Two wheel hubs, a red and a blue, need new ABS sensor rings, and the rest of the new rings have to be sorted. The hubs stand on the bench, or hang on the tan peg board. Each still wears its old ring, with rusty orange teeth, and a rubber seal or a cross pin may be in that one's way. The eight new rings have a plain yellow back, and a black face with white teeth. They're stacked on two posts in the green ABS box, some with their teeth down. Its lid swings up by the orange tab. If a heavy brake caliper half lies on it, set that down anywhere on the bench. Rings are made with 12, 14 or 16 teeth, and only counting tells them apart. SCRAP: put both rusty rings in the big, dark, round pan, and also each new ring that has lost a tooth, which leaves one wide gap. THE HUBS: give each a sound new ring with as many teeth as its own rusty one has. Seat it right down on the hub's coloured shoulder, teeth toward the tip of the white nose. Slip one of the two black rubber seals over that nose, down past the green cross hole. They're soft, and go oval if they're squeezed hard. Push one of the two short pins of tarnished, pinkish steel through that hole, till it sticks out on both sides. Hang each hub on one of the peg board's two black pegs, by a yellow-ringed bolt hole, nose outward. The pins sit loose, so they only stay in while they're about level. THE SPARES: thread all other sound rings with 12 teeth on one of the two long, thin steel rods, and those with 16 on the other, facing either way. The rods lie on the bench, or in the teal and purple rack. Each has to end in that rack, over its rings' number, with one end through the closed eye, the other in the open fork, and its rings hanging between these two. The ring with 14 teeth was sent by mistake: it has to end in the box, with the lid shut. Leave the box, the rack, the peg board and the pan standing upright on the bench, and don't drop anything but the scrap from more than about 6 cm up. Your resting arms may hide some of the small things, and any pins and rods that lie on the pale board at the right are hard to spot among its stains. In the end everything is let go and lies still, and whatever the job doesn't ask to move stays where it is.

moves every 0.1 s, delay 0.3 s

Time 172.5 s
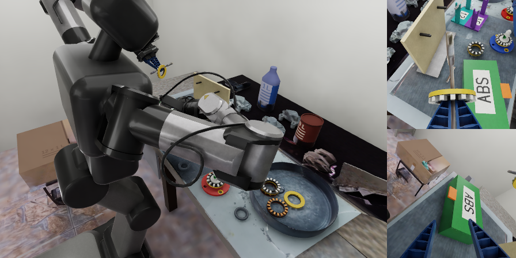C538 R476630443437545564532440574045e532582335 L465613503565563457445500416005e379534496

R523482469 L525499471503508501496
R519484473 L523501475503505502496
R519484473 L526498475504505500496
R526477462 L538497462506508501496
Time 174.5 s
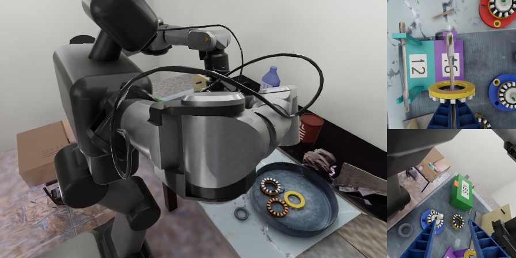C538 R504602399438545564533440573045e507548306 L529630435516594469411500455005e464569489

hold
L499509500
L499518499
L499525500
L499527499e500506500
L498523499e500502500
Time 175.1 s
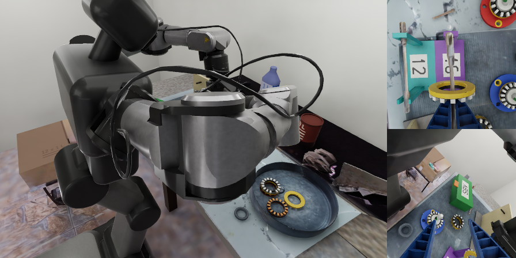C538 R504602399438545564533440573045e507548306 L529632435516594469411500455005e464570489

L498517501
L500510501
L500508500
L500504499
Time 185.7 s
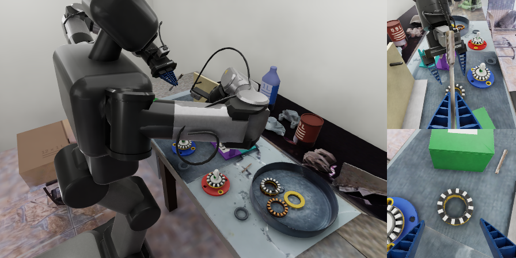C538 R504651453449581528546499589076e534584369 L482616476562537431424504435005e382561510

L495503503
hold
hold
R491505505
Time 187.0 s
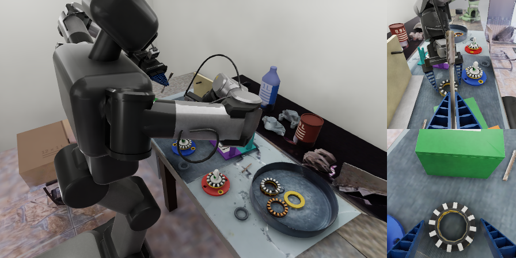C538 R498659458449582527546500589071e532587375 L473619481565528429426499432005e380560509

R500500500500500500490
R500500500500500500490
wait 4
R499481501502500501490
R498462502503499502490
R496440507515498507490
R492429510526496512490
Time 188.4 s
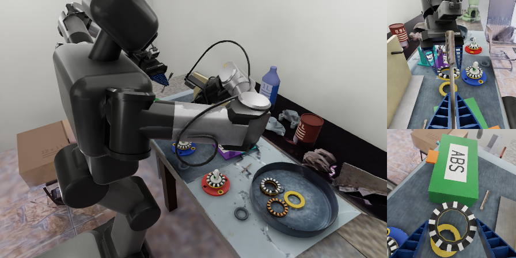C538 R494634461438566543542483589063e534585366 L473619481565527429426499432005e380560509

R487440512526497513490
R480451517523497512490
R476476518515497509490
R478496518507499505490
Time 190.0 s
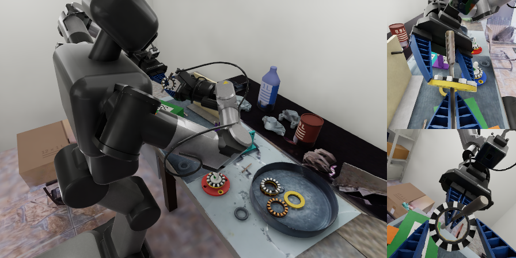C538 R474616480421511560547447571065e524609371 L473619481565527429426499432005e380560509

hold
hold
hold
hold
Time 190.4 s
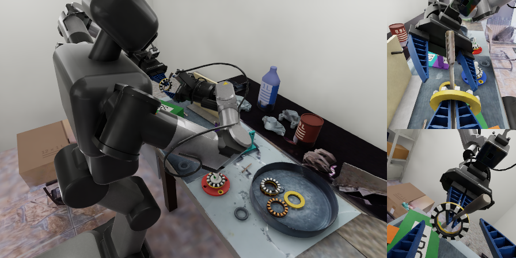C538 R474616479421510560547447571075e525609370 L473619481565527429426499432005e380560509

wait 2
R508486492
R515472484499500499500
R524495480489502492500
R527525478479504486500
R529544477474505482500
R529549478473505481500
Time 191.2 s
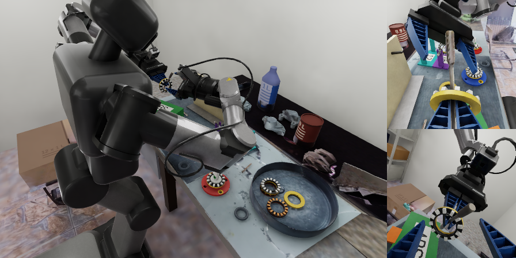C538 R478612475421514560546449573075e528605367 L473619481565527429426499432005e380560509

R529552478472505480500
R529552477472505480500
R529551477472505481500
R530551478472505481500
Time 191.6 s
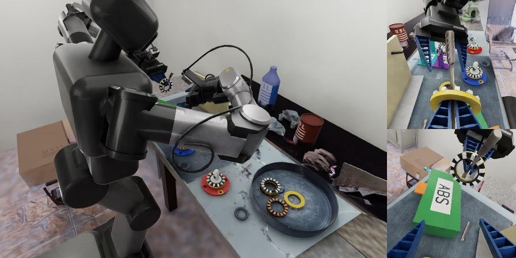C538 R489630466434554553543470585075e534589364 L473619481565527429426499432005e380560509

R521539484478503485500
R514527489485502490500
R507513495493501495500
R502504498
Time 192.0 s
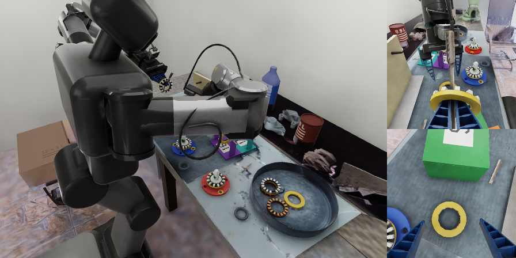C538 R501651457456586528545494589075e534578372 L473619481565527429426499432005e380560509

hold
hold
hold
R492505505
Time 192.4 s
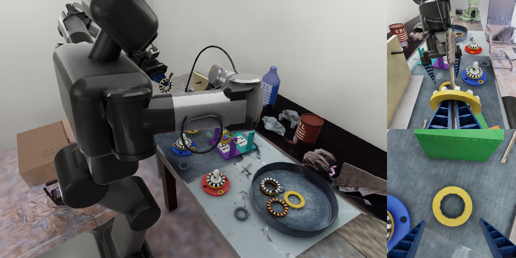C538 R504656455463591520546499589075e533576378 L473619481565527429426499432005e380560509

R484509509
R484514509
R490517506
R495513502
R498508500
R500504500499500500478
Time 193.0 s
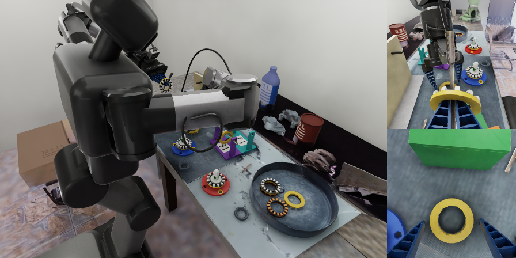C538 R499660458463591520546499589075e531578381 L473619481565527429426499432005e380560509

R500502500499500500477
R499501500500500500487
R499501500500500500490
R500501499500500500490
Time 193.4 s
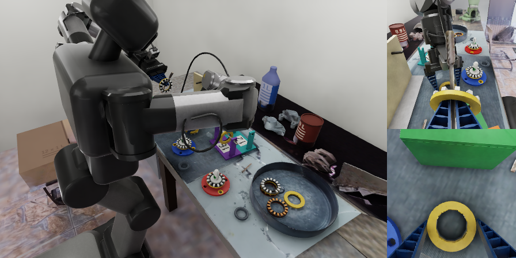C538 R499663458463591520546500589065e531580382 L473619481565527429426499432005e380560509

R500500499500500500490
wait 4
R499481500501500502490
R499461501502501504490
R496438508511505513490
R492427511518509521490
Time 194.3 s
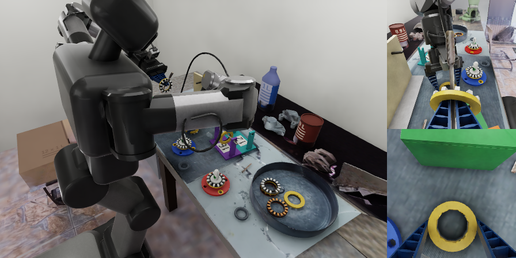C538 R498662458462591519546500589064e531579381 L473619481565527429426499432005e380560509

R493426511520511524490
R491427510520511525490
R491427509520511526490
R492426509520511525490
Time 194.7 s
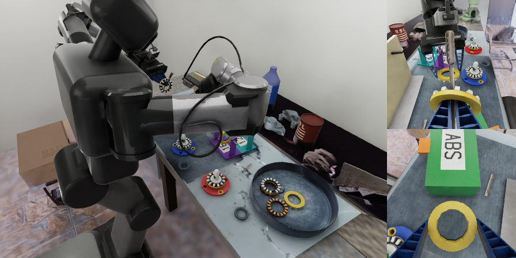C538 R495637460446575537554497584064e535576370 L473619481565527429426499432005e380560509

R487437513518510523490
R481446516516508521490
R477472517510505514490
R476492517506502507490
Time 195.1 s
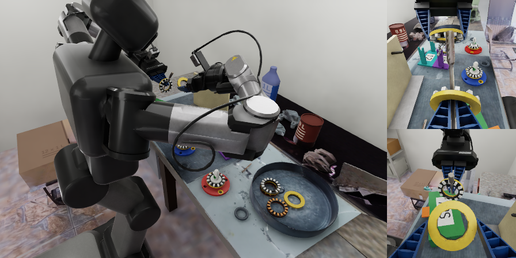C538 R490607465433538564568497573064e536581355 L473619481565527429426499432005e380560509

R480510514502500503490
R485520512
R486530515
R485535517
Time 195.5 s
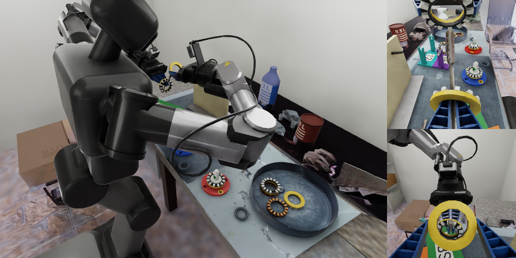C538 R482597472433517572573500568064e534588356 L473619481565527429426499432005e380560509

R489528511
R495518506
R499510503
R500507502
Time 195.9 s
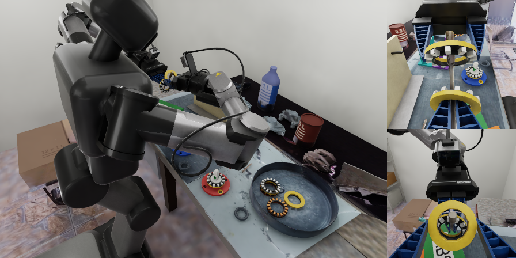C538 R476609478432517571573500569064e533595361 L473619481565527429426499432005e380560509

R501503501501501500514
R500500501501501500513
R500499501500500500509
hold
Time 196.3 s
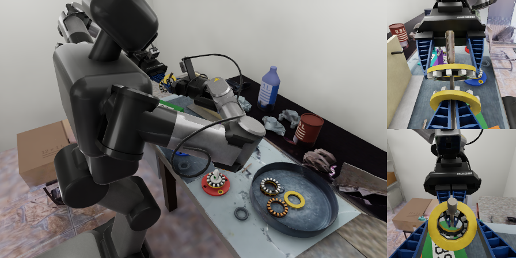C538 R475614479432517572573500569065e531598362 L473619481565527429426499432005e380560509

hold
hold
hold
hold
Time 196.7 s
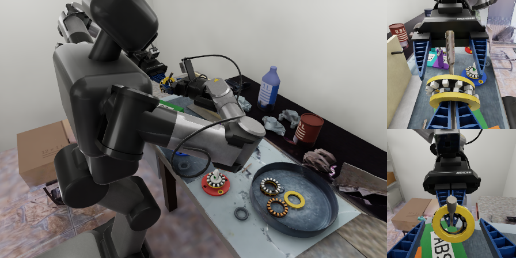C538 R475614479433517572573500568075e531598362 L473619481565527429426499432005e380561509

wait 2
R507486492 L518500492506501502496
R514472484 L535501483511503505496
R515483478499499496500 L540495480512504503496
R510502475497498493500 L537495482511503502496
R507510473495497493500 L534497483510503502496
R507510473495497494500 L534497482510503502496
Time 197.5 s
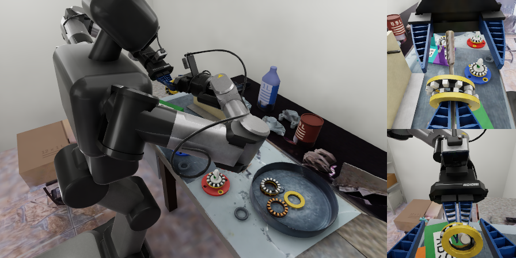C538 R478608474432517571573501569075e533595358 L482620477562539431425501433005e382565511

R505513471495496493500 L535496483510503502496
R502517469494495493500 L537495485511503502495
R501520468494495493495 L537494486510502502494
R503521468494496493494 L537494485510502502494
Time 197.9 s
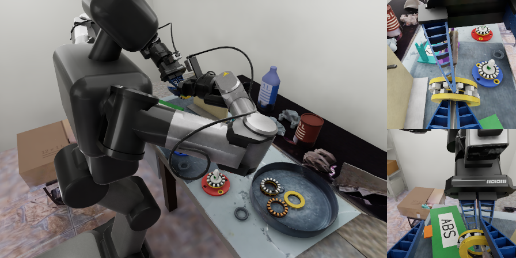C538 R483610464432528568571498571077e534588350 L494621470556552435422505437006e392572515

R508527457492495489494 L548497477514504505494
R511533445490493486500 L560499470519505507500e593501485
R512535442489493485500 L566496465520506507500e601494469
R512535442489493485500 L566496465519506507500
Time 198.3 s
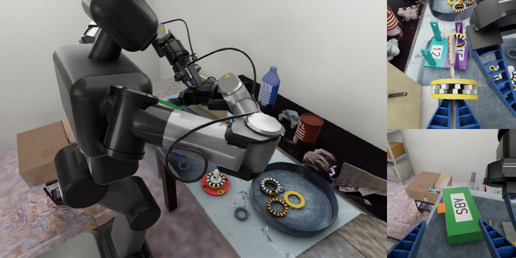C538 R484618451432541560565497576071e534583343 L510621464551565444421510440005e413574516

R511537444489493486493 L560505469519505508496
R511540446489494487493 L554513472519504508496
R510544448490494488490 L533522483515502506496
R509546450491494488493 L515526492510500504496
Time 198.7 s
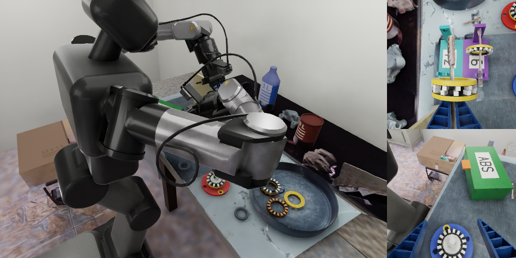C538 R488633427437563545556497583068e531575331 L536621451538584461415515450005e450571503

R506537461493496492494 L504517501505500502496
R503526473495497495500 L501505500
R501513487497498497500
R499504495 Le500494499
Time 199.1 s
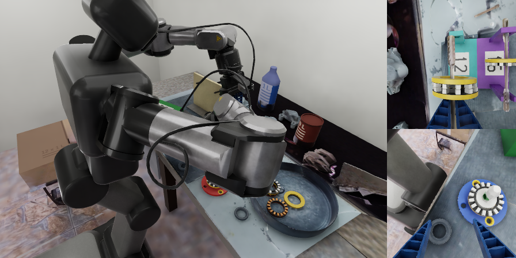C538 R493650407447579530548498588056e528572324 L548630445530592477413517455005e467569484

Le500494499
L501499502
hold
hold
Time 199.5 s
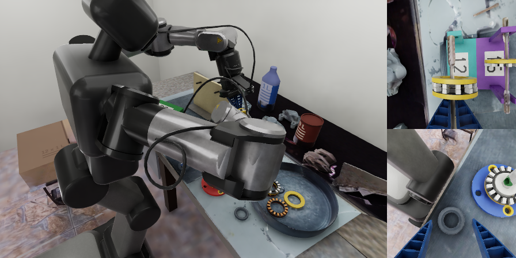C538 R493655402449582526546500589055e528572323 L548630445530592477412517455005e468568484

hold
hold
L500509500
L500518499
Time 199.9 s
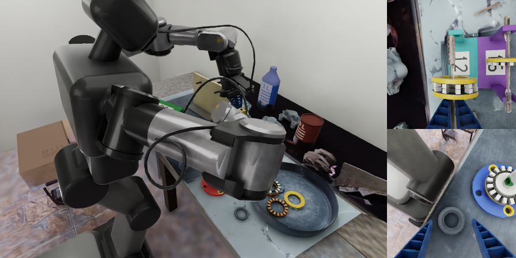C538 R493655402449582526546500589055e528572323 L548630445530593477412518455005e468568484

L499526499
L499528498
L499523498
L499518499
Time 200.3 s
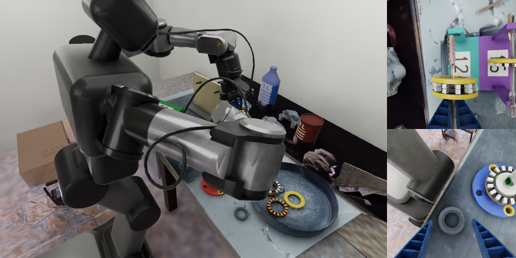C538 R493655402449582526546500589055e528572323 L548634445531592477412518455005e468570484

L499512499
L499509500
L499505499
L499502499
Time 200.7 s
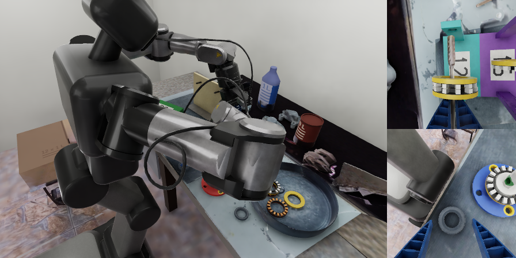C538 R493655402449582526546500589055e528572323 L548643445531592477412518455005e468574484

hold
hold
hold
L500502498
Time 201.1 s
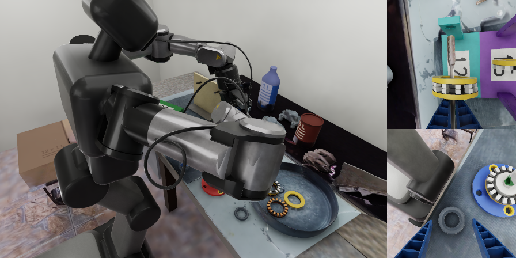C538 R493655402449582526546500589055e528572323 L548644445530592477412518455005e468575484

L501502498
L502502497
L502501497
L502500496
L503500496
L502500497
L501500497
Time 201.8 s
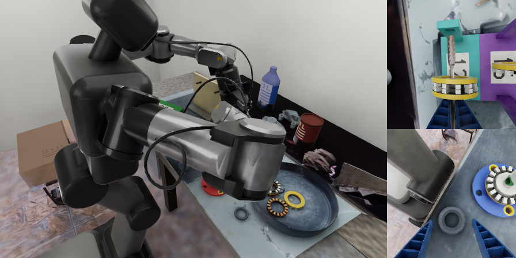C538 R493655402449582526546500589055e528572323 L548645443530593477412517455005e469575483

L501499498
L501499498
hold
hold
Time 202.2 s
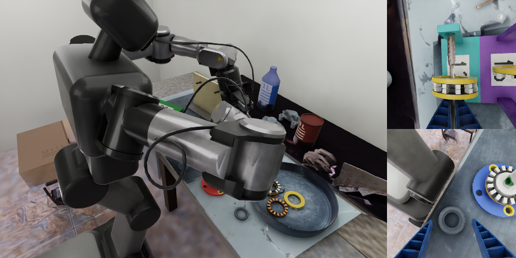C538 R493655402449582526546500589055e528572323 L549645443530593477412518455005e469575482

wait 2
L503500493
L505499488
L506499486
L507499486
L504500491
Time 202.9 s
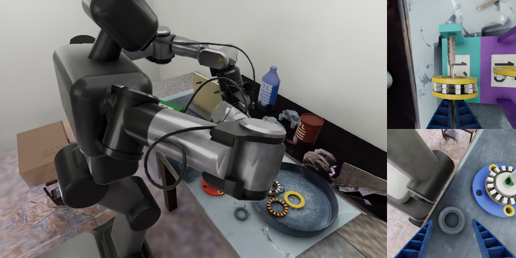C538 R493655402449582526546500589055e528572323 L550645441530593478412518455005e470575480

L501499495
hold
hold
L499500501
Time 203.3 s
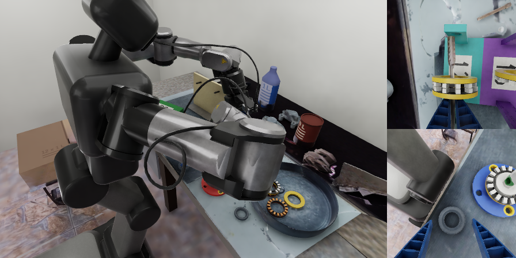C538 R493655402449582526546500589055e528572323 L552645438530593478412518455005e472575477

L498500503
L498499503498502499496
L499499502496503499496
L500500502494505498496
L500499502493506498496
L500500503494504498496
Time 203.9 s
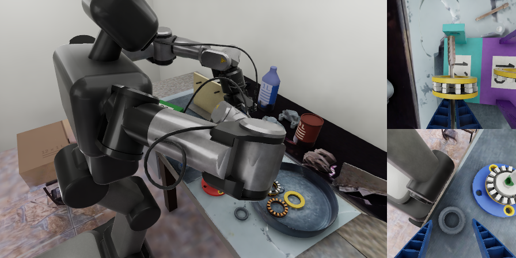C538 R493655402449582526546500589055e528572323 L552644438531592475411518457005e471576478

L501499502496502499496
L500500502
hold
hold
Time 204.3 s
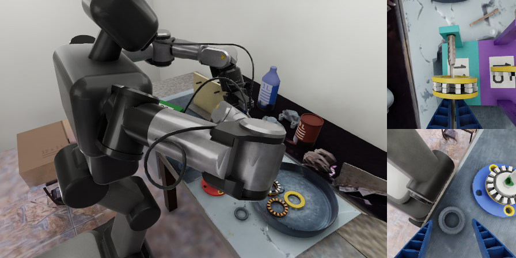C538 R493655402449582526546500589055e528572323 L552644438531589465409517463005e469578481

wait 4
L501499500
L501499499
L502500497
L502500496
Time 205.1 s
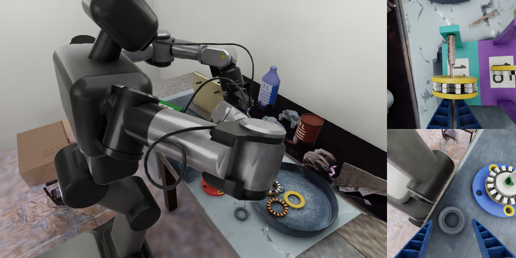C538 R493655402449582526546500589055e528572323 L552644438531588464409517463005e469579481

L502499496
L501499497
L501499498
hold
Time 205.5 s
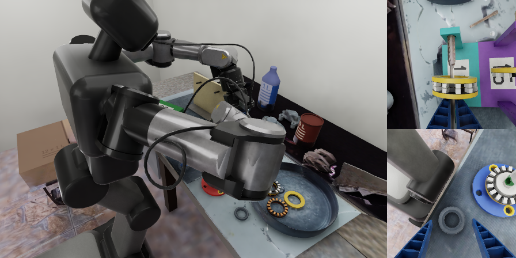C538 R493655402449582526546500589055e528572323 L552644437530588464409516463005e470579481

hold
hold
hold
hold
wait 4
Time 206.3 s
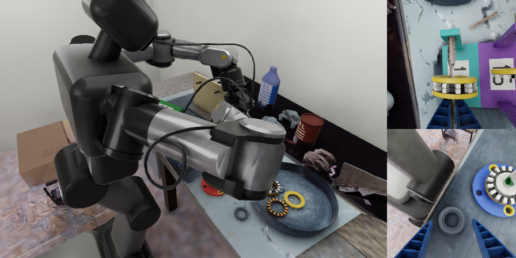C538 R493655402449582526546500589055e528572323 L552644437531588464409517463005e470578480

L499500502
L498499504
L499499503
L500500500
L500500497
L500500496
